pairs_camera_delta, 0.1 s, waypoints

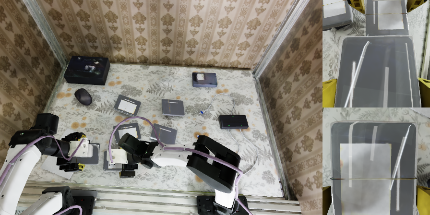R -169 229 848, -62 33 71, -6 -92 38, 93. L -305 179 767, 40 35 85, 5 92 -40, 83. Camera 884, 1 -53 -85

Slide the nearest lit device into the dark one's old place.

R: position x=+3 y=+3 z=+2 rotation rx=-0.2 ry=-0.4 rz=-0.3 | L: position x=+0 y=+0 z=+0 rotation rx=+0.5 ry=-0.4 rz=+0.1 grip=-41
